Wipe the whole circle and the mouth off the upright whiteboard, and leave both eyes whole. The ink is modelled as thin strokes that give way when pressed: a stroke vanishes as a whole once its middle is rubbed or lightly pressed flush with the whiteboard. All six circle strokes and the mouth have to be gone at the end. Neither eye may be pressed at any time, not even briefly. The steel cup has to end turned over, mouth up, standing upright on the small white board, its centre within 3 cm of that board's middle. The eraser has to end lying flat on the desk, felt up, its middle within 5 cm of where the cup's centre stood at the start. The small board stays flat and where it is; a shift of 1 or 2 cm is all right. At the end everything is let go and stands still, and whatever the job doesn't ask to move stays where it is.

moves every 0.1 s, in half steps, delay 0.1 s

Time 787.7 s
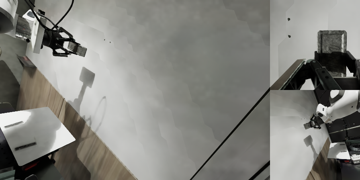C514 R422517409574499567500600502050e373453266

hold
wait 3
R500508494492504497490
R497518490486510495490
R495540482469522492490
R488556475455532489490
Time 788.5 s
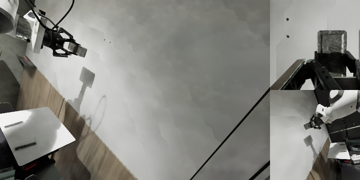C514 R423520408577502564501600496050e373453268

R482566473445538485490
R480574473439542484490
R482580473437544482490
R482586473433546482490
R482590473433546484490
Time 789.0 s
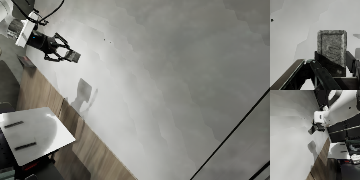C514 R420532401591511540505593463050e375451282

R482590473431548486490
R480590473431548486490
R478590471431550486490
R476590471431550488490
R474590470431552488490
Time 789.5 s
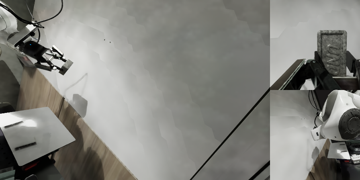C514 R419547395599511508497571430050e380455311

R472588470431552488490
R472586468431552486490
R472584468429552486490
R470580466431552486490
R470576468433552486490
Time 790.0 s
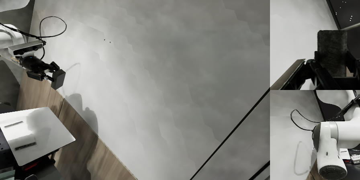C514 R417563389597499476479539411050e385472340

R468570470437550486490
R468564474445544487490
R469560478451540489490
R469564480457536491490
R471570482461532492490
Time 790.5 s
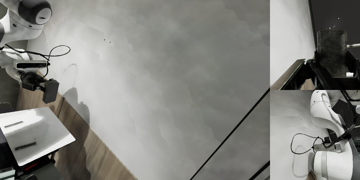C514 R416578384589481457459513410050e384494358

R475572488472524494490
R477570491482518495490
R478556493488512497490
R478540495492510499490
R478522497494508498490
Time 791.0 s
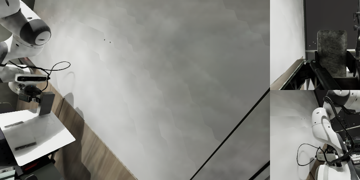C514 R416593382585475453453504412050e383510365

R478512499496508498490
R480500499496506498490
R482500499498506500490
R482500499498506502490
R482500497
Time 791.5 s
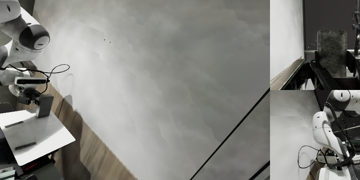C514 R415595382584474452452504413050e382514366

R482500497
R482500497
R484500497
R488500497
R492500497
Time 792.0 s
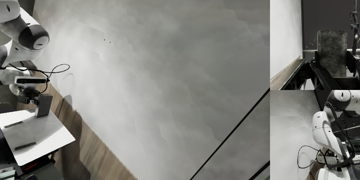C514 R413595382583474451450504413050e381515366

hold
hold
R504498498
R504498498
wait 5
R502498500500500500539
R502498500500500500539
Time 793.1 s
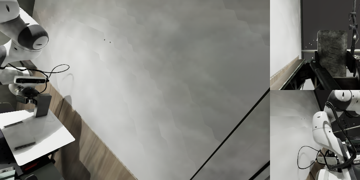C514 R413595382583474451449503414050e381515366

R502498500500500500539
R502498500500500500531
R500498500500498500522
R500498500500498500513
hold
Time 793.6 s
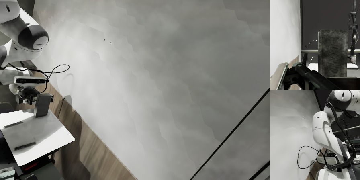C514 R413595382583474450449503414087e381515366

hold
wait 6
R498482504504500504500
R498466504507500510500
R496430504511502521500
R496400504516502533500
